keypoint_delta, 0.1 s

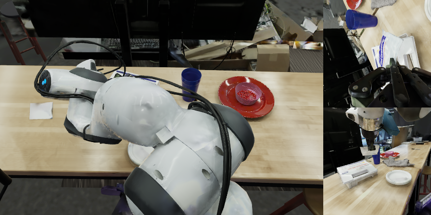R -133 697 641, 49 68 54, -45 73 -52, 1. Camera 908, 0 78 63, 100 0 0

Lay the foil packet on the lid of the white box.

R484530579483498515489492519
